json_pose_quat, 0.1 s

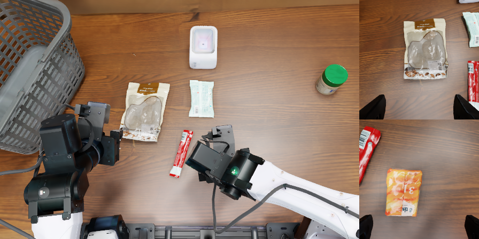R 193 -33 106, 37 2 -93, 9 -100 1, 87. L 235 242 241, 64 -11 -76, -17 -99 0, 59. Camera 24 34 915, 34 5 -94, 0 -100 -5
{"right": {"position": [0.193, -0.033, 0.106], "rotation": [0.002, -0.981, -0.044, -0.190], "gripper": 0.087}, "left": {"position": [0.235, 0.242, 0.241], "rotation": [0.032, 0.934, -0.079, 0.347], "gripper": 0.059}}

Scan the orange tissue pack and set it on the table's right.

{"right": {"position": [0.191, -0.022, 0.113], "rotation": [0.001, -0.978, -0.044, -0.203], "gripper": 0.088}, "left": {"gripper": 0.060}}
